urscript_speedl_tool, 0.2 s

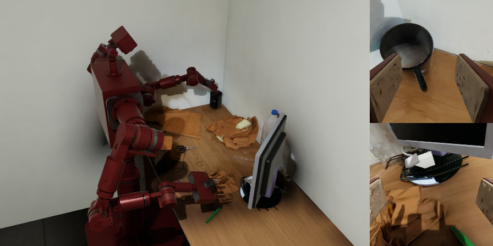R 159 1173 1183, 86 37 35, 24 31 -92, 74. L 190 1142 2047, 54 72 44, 65 -2 -76, 43. Camera 1305, 0 56 83, 100 0 0

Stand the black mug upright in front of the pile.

speedl(in_tool([0.000, 0.000, 0.000, 0.00, 0.00, 0.00]), a=5) # right
rq_move(0) # right
speedl(in_tool([0.057, 0.032, 0.058, -0.04, 0.12, 0.10]), a=5) # left
rq_move(115) # left
